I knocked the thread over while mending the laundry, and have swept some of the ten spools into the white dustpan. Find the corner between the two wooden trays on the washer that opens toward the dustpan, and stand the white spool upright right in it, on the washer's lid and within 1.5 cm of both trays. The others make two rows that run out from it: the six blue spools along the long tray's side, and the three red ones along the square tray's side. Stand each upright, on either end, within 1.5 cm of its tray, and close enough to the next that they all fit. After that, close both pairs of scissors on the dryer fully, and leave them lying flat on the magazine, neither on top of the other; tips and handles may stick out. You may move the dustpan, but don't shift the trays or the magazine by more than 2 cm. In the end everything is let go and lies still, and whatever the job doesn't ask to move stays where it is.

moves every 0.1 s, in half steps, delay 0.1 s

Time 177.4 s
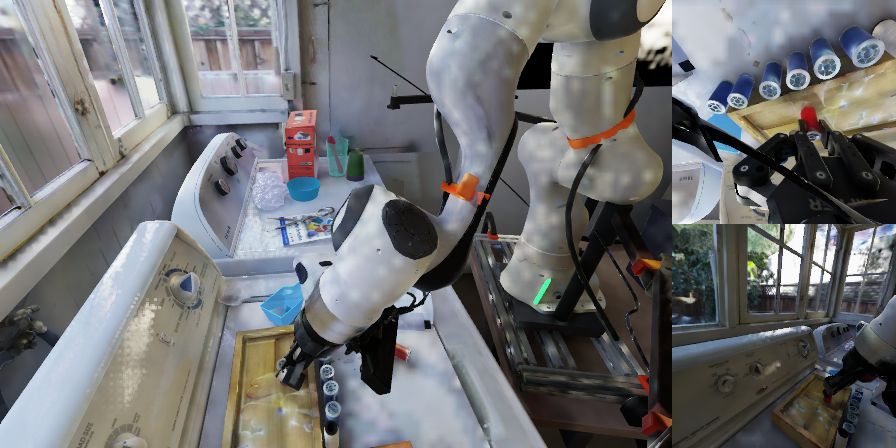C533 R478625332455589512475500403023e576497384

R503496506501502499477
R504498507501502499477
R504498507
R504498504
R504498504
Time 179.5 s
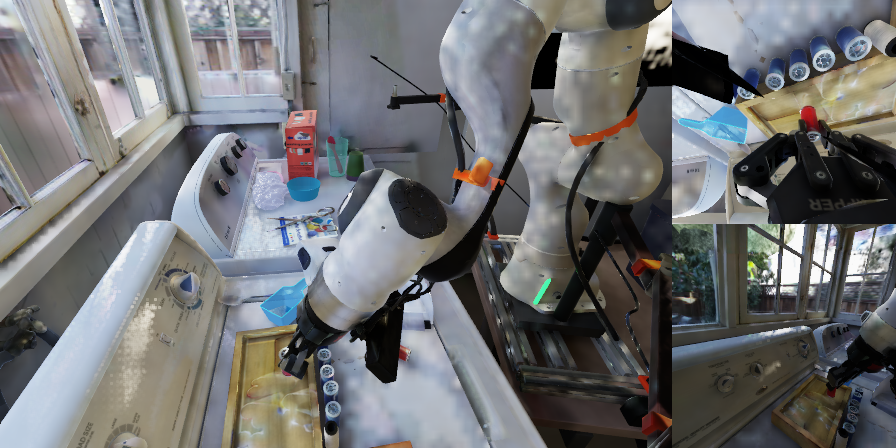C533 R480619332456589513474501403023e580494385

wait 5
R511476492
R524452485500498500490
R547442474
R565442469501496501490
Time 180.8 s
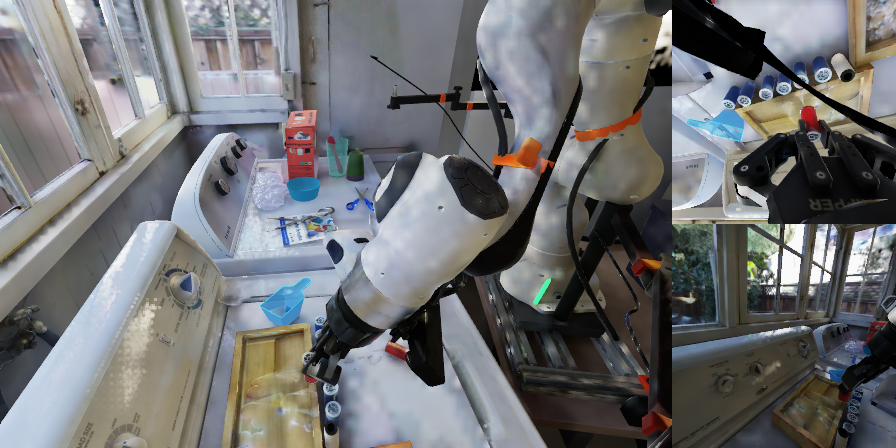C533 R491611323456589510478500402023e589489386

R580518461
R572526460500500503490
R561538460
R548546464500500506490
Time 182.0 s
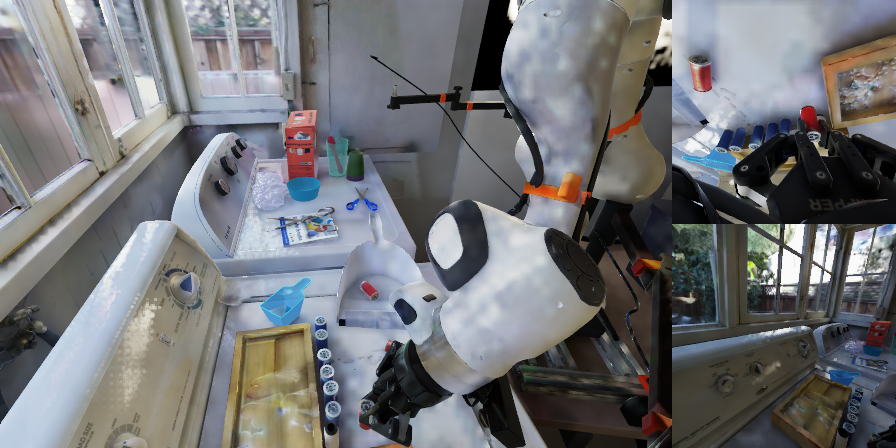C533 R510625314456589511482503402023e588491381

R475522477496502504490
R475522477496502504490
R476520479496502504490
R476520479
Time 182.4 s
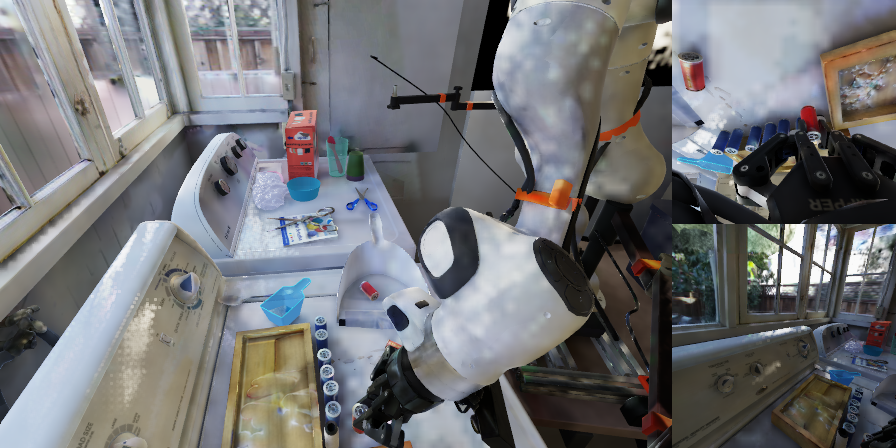C533 R508627314456589511481503402023e585492380

R478520480
R480516480
R483514480
R485510481496500504490
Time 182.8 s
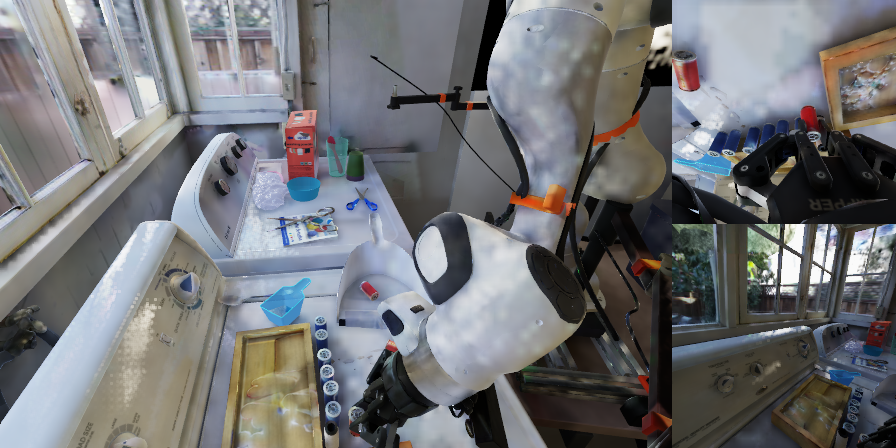C533 R507628313456589511481503402023e584493379

R486508483496500504490
R486508483496500504490
R486508483496500504490
R489510483
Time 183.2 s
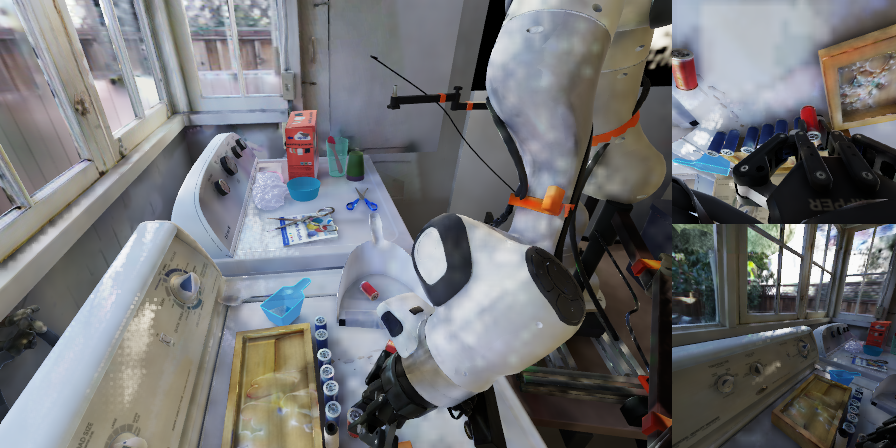C533 R506628313455589511481502402023e583494379

R493508487
R496506493
hold
hold
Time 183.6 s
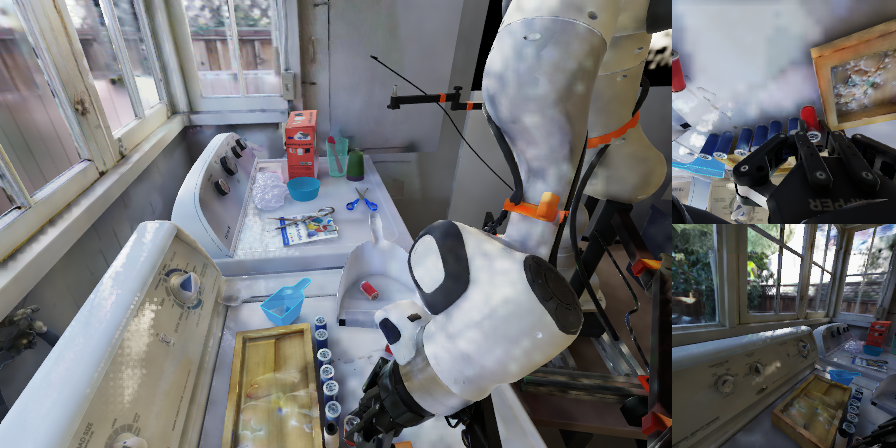C533 R505630311454588510481501402023e582495377

hold
R501496501
R503498503
R503498503
R503498503
R503498503
R503498503
R503498503
R503502500
R503506497
R503508497
R504512499
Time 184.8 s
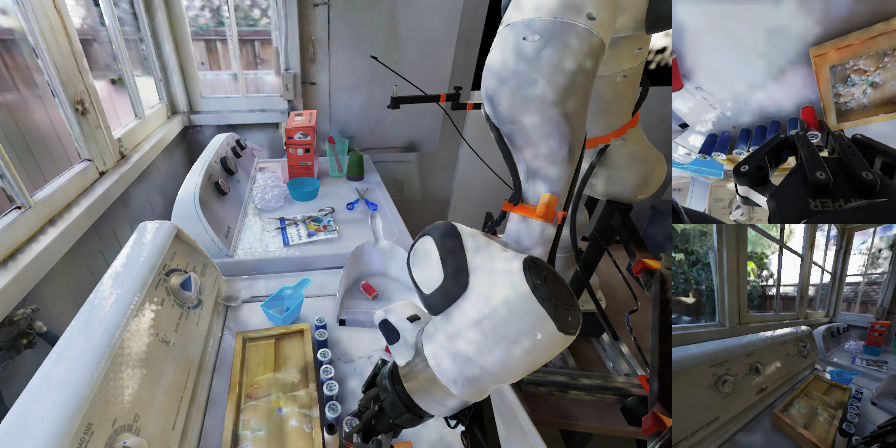C533 R505630311454588509481501402023e582495377

R503512500
R503512500
R503510500500500497514
R503508500
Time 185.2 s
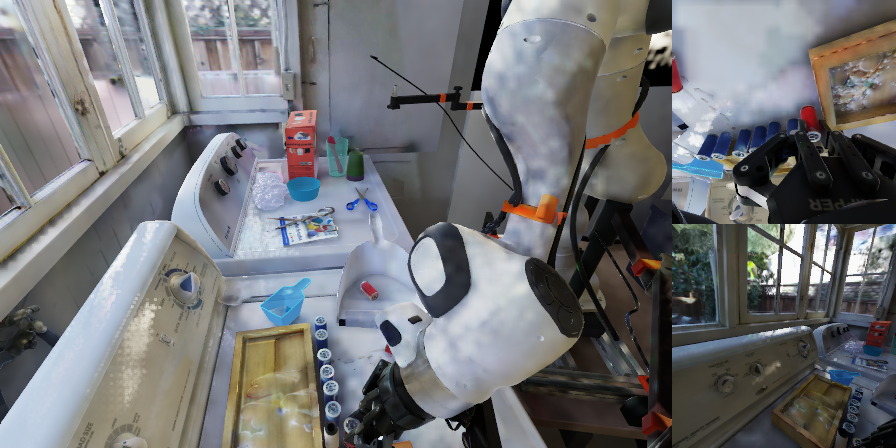C533 R505630310454588509481500402023e582495377

R501506499
R500504500499500499496
R499502499499500499489
R499502499500500500490
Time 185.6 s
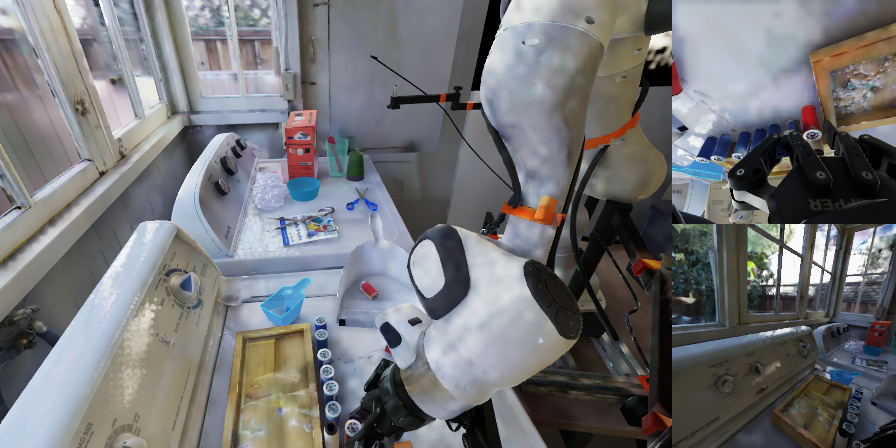C533 R505631310454588509481500402031e581496377

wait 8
R500496500
R501492501
R504484501
R507478501
R511464500
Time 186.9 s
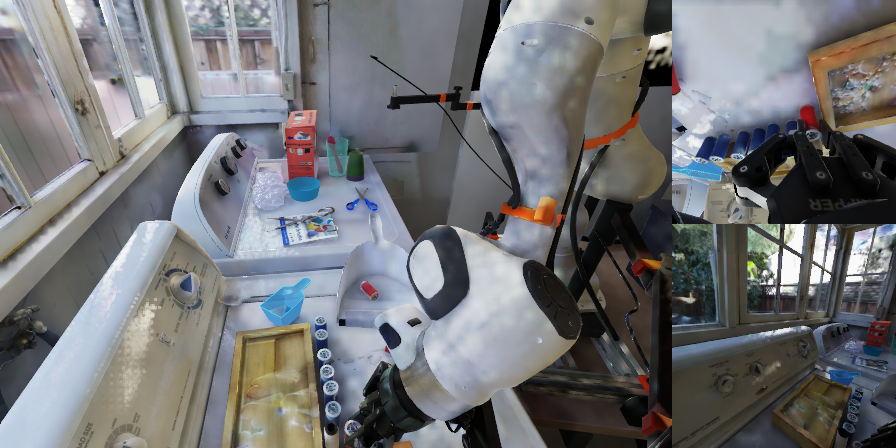C533 R505631310454588509482500402025e582496377

R518450502
R523438512494504486500
R527432527488504473500
R524440550483506463518
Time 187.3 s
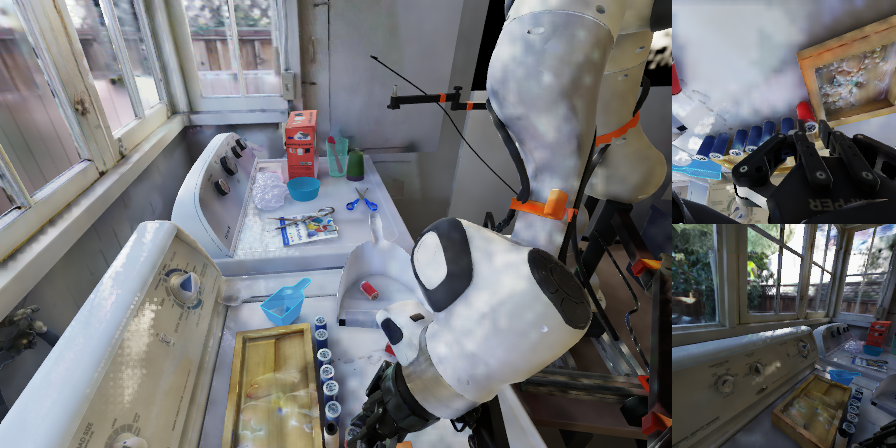C533 R506627308458590507479498402025e584494378

R521448567481504460518
R519464579479504459516
R522476582478504457507
R522484582478504457500
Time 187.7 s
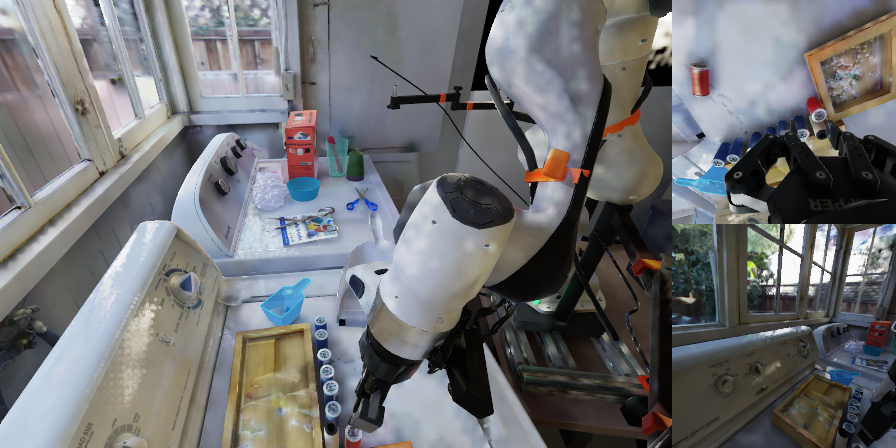C533 R507620315479598499473493404044e587490385

R523490584478504457500
R525494585482504456500
R526496584482504453500
R526496581482504453500
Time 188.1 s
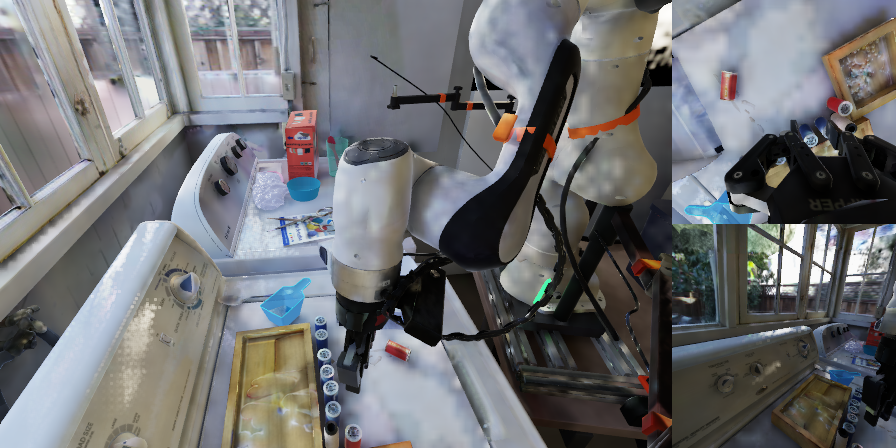C533 R508620327500599487466488407044e588489390

R522496574481504452500
R518500569479504453500
R515506564479504450500
R512512561478504449500
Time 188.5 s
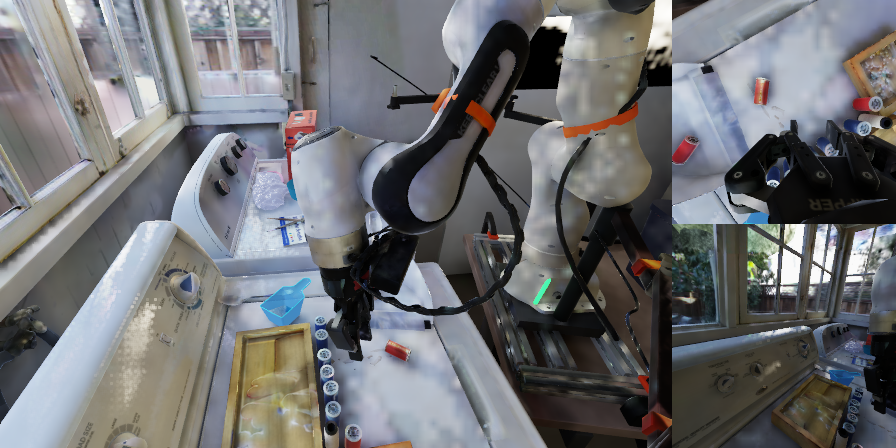C533 R511621339522595479459490409044e585490395

R512516558476506447500
R512520552476506447500
R512520544478506449500
R508512526482502462500
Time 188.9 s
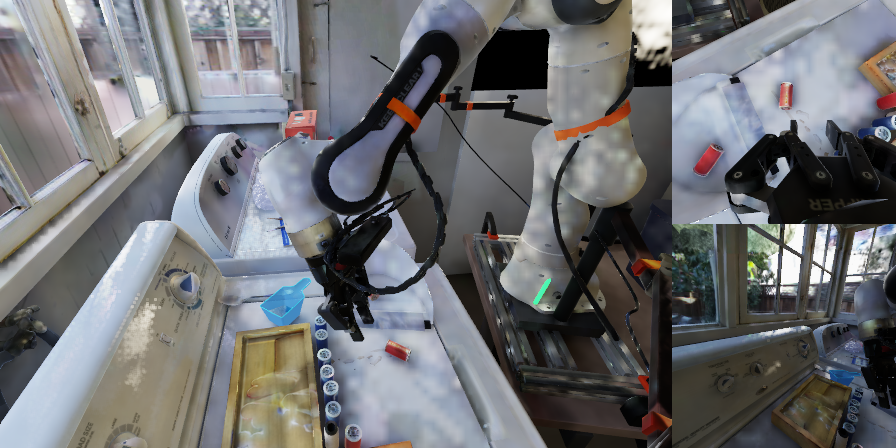C533 R513624350544585470453493412044e576494399

R508510514483502466500
R511506509483502469500
R513502507485502470500
R510500507486502474500
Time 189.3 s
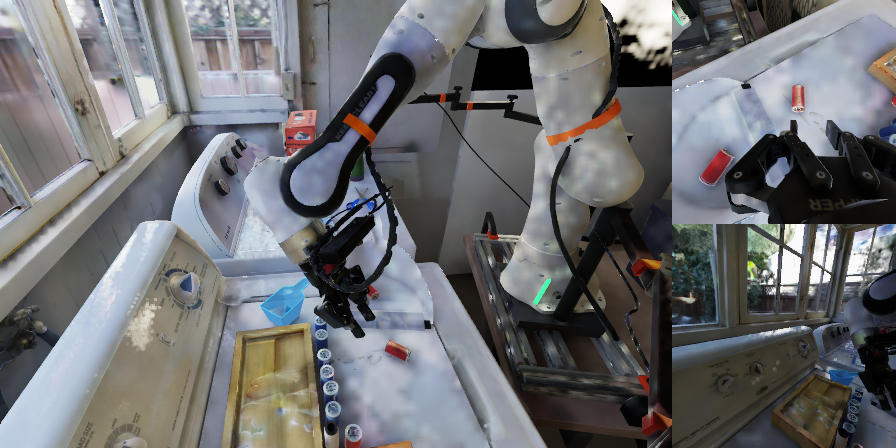C533 R514627355556575465450497413044e567501403

R508498503486502477500
R510498499487502479500
R513498496487502479500
R514498494489502480500
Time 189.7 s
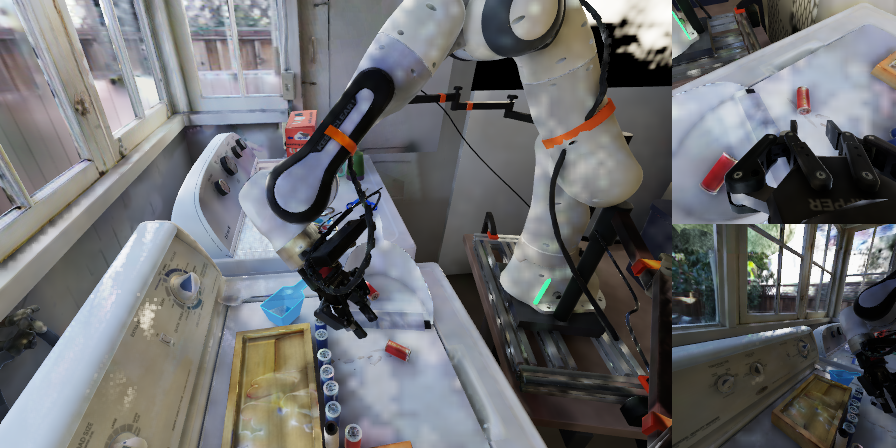C533 R516630356563568462449499414044e562505405

R514498494489502480500
R510492496490502484500
R504488496492502489500
R501484496493502493500
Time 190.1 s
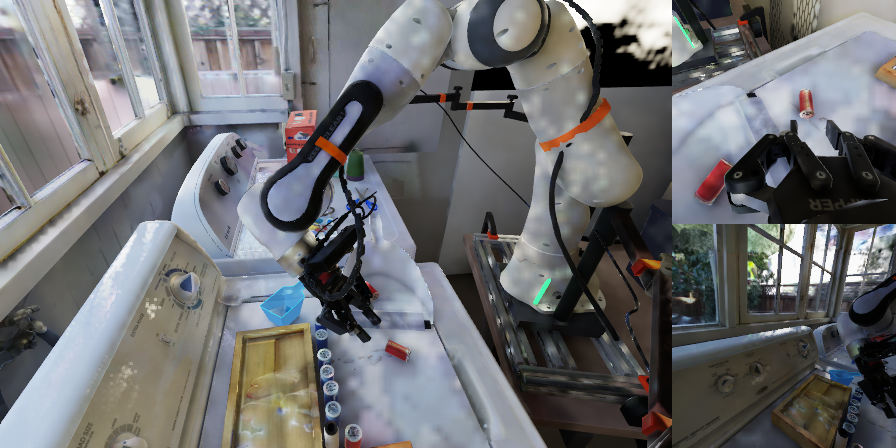C533 R518632356568562461449501414044e559509406

R501480496494502494500
R503480497494502494500
R503480497494502494500
R501484499
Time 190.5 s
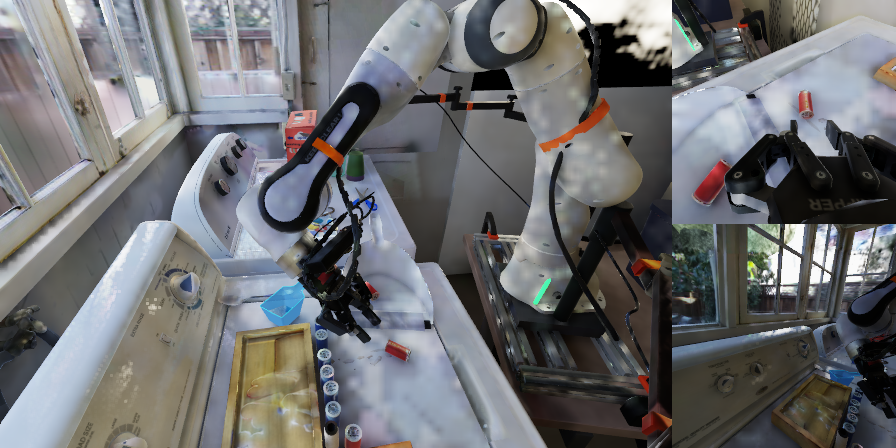C533 R518631355569561460449501414044e558510406

R500490500
R503496500
hold
hold
